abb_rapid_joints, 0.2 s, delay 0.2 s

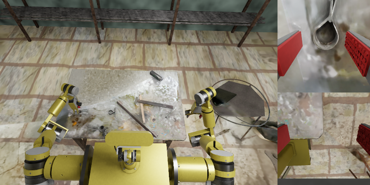R joints -58 83 -107 117 23 -142 -148, 416 -442 227, 4 -1 -100, -3 -100 0, 83. L joints -127 -73 123 -64 -32 90 63, 553 481 38, 1 0 -100, -99 -11 -1, 58. Camera -143 -24 1363, 56 -1 -83, 1 -100 2
T_ROB_R: MoveAbsJ [-58.0,83.0,-107.1,117.3,23.2,-142.4,-147.8], vmax, fine, tool0;
T_ROB_R: g_MoveTo 83.0;
T_ROB_L: MoveAbsJ [-127.4,-72.9,123.1,-64.2,-32.0,90.2,63.4], vmax, fine, tool0;
T_ROB_L: g_MoveTo 58.0;

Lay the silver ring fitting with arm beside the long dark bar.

T_ROB_L: MoveAbsJ [-127.0,-73.7,123.4,-61.1,-31.5,87.5,64.3], vmax, fine, tool0;
T_ROB_L: g_MoveTo 55.4;
